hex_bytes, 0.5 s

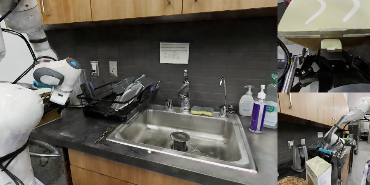R -464 346 815, -55 80 24, 50 9 86, 88. Camera 386, 0 27 96, 100 2 0

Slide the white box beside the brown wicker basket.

7FC8017FE800800800000
